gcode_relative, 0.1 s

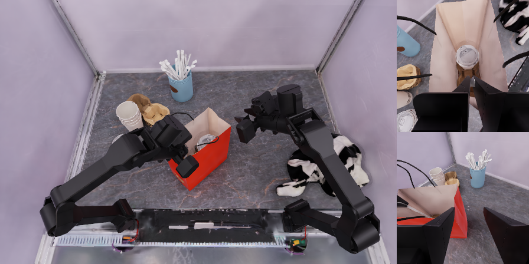R 279 -111 310, 54 65 -54, 70 -70 -15, 45. L 190 76 257, 43 -41 -80, -77 -63 -9, 3. Camera -150 0 971, 49 4 -87, 1 -100 -4

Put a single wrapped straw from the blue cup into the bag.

T2 G91 G1 X0.0 Y0.0 Z0.0 A0.0 B0.0 C0.0 S22.7
